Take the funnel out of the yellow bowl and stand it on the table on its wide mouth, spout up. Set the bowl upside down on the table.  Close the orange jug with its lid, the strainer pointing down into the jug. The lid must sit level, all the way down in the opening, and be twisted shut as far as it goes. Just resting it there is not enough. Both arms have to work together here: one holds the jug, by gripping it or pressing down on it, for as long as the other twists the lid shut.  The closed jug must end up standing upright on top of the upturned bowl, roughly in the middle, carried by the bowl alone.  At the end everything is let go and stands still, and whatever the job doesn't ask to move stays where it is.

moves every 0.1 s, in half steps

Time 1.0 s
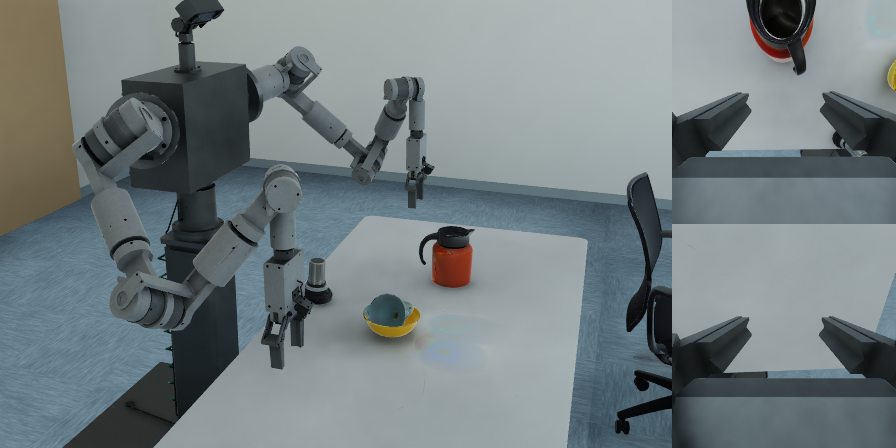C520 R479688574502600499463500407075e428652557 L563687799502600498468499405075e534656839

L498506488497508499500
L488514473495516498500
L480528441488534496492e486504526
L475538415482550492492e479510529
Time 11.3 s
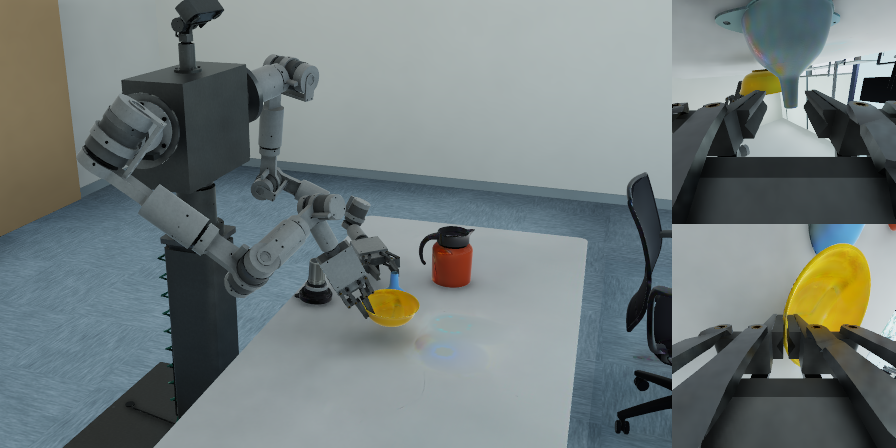C520 R524724701542587524586453521004e453665615 L539720754527506404596486526046e452679850

R505442485556524518497 L454400481515520432520
R507436478562526524497 L477406427517518430524
R508426482563526526497 L501428393515514437513e521510482
R507416495561526531497 L504446385506506447508e520516461
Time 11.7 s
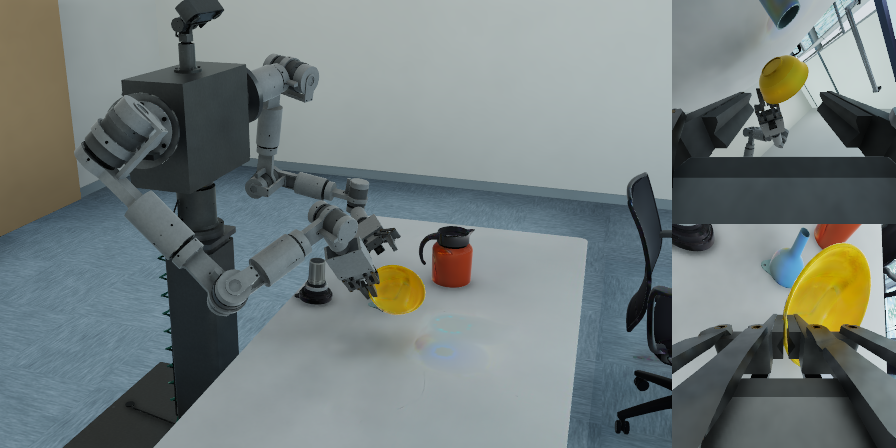C520 R525709699535577554594468486004e445668602 L536702738518505402579440511072e450679848

R505410502558524536497 L497462394498500454500
R504422511557520539497 L493480424495498470500
R501440515556518541497 L493488452494498485500
R499462513556516543497 L496496478498500494500e509500507
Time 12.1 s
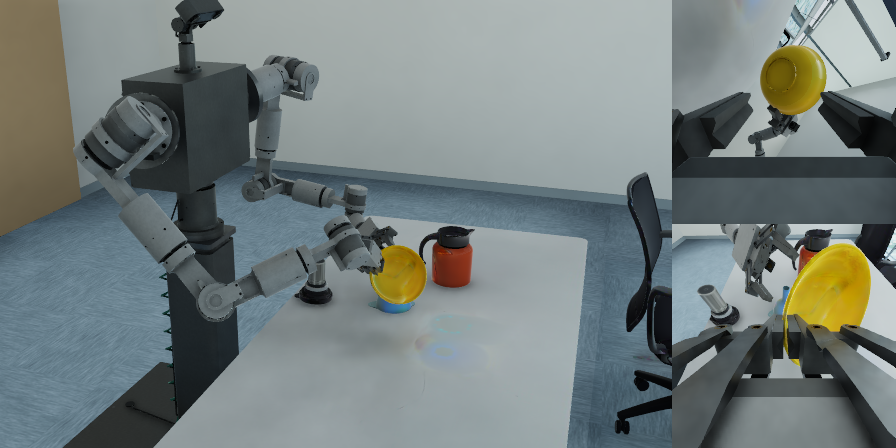C520 R526694701525557578594507465004e441671601 L534698724519499402566426513072e450681840

R498474511558514540497 L500502496e518496532
R496484508552512536497
R497484503544510533497
R498490501529506521497
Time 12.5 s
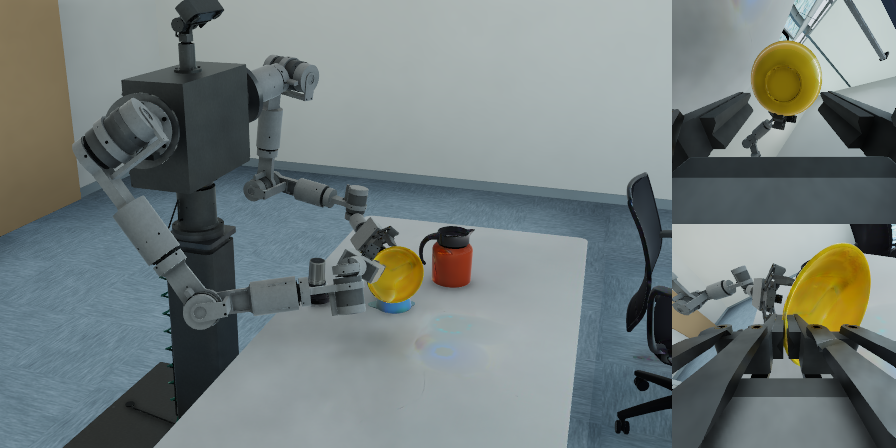C520 R526691702521533592584542466004e435674605 L535698724519499402565426514072e452681843

R500494500519504512497 Le511496524
R501496502508502505497e493504515 Le511496524
hold
hold
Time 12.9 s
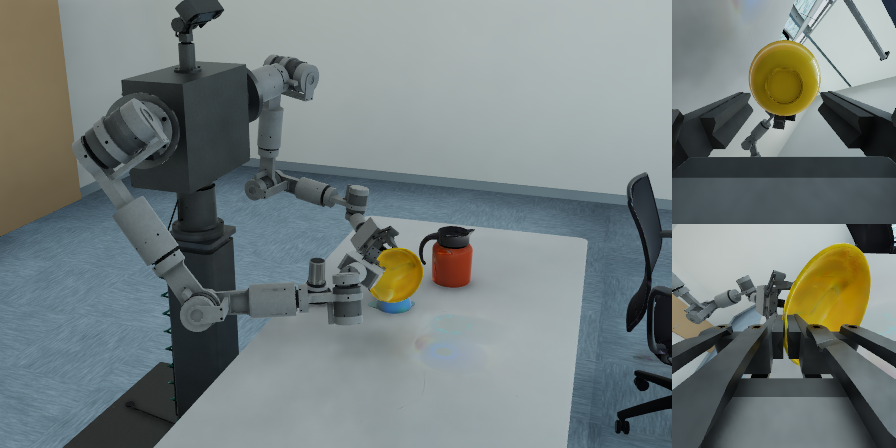C520 R526691702521529593582547467004e434675608 L535698724519499402565425513072e454680845

hold
hold
hold
hold
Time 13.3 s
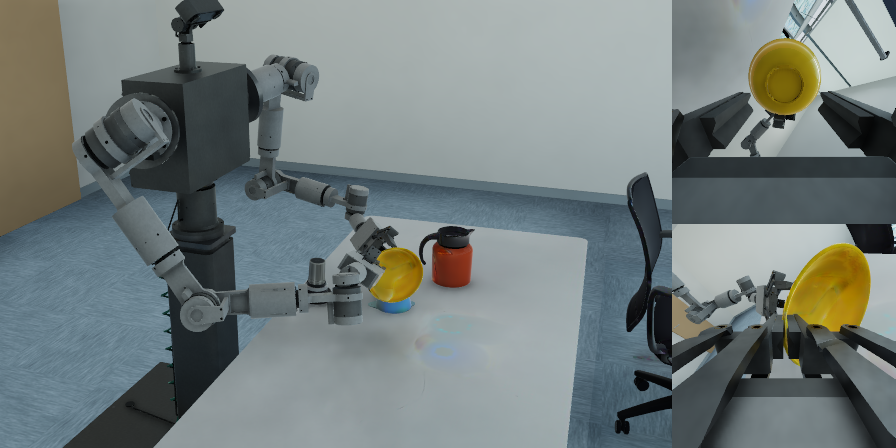C520 R526691702521528594582547467004e434675608 L535698724519499402565426513072e454680845

hold
hold
L503500490
L506502481
L512504464
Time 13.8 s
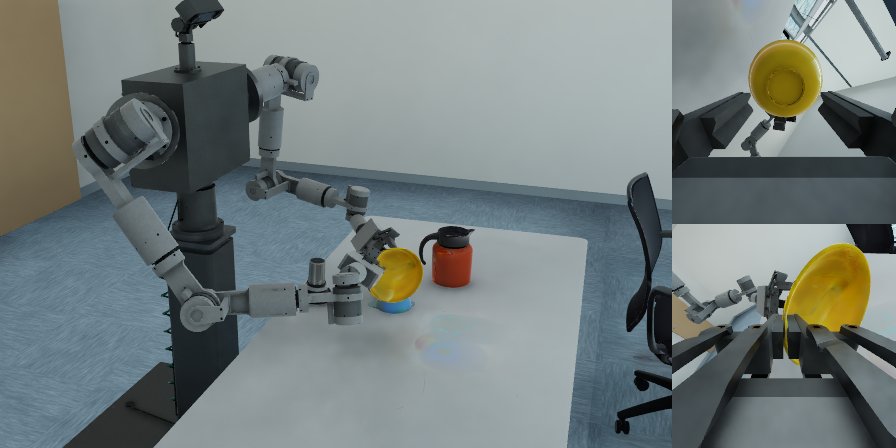C520 R526691702521529593582547467004e434675608 L536699721519500402565425513072e455681844

L517504447
L515502449e539508485
L513502459e539504496
L508502476
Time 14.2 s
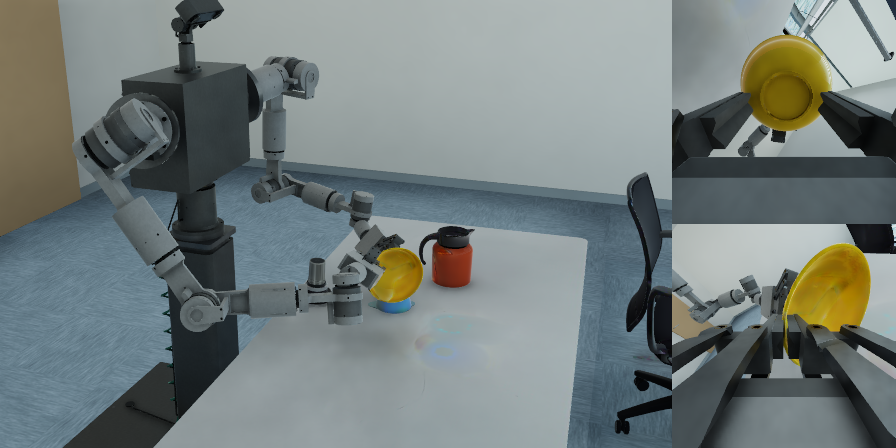C520 R526691702521529593582547467004e434675608 L538699712519499402566426513072e461682840

L505500485
L502500493500502500460
L501500497500502500460
L500498500500500500460
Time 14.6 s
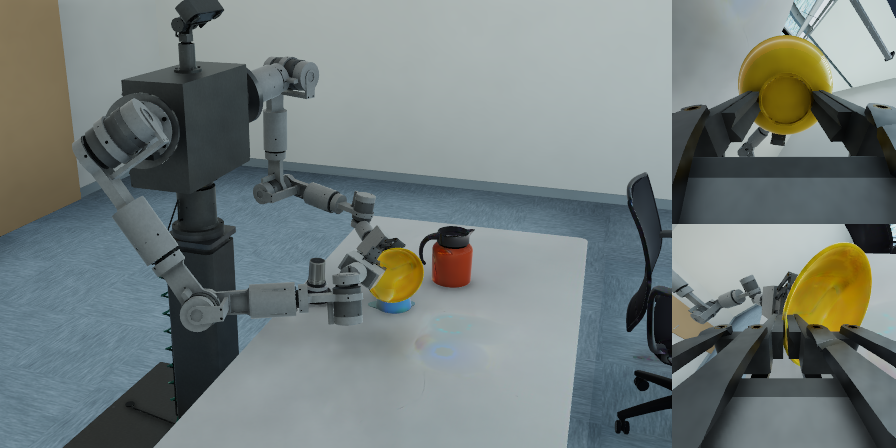C520 R526691702521528593582547467004e434675608 L539699710519499402565425513057e463682840

L500500500500500500460
L500500500500500500460
L500500500500500500460
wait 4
R500500500502500499528
